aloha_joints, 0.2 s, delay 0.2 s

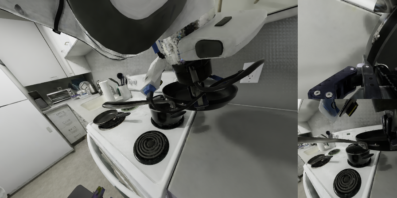R joints -44 -22 6 -139 8 140 43, 420 -313 241, 31 -20 -93, 95 8 30, 4. Camera 160 -277 401, 81 42 -41, 36 -91 -21
[-0.760, -0.379, 0.101, -2.420, 0.131, 2.436, 0.757, 0.05]

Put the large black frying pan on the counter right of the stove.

[-0.880, -0.210, 0.178, -2.364, -0.043, 2.578, 1.102, 0.00]
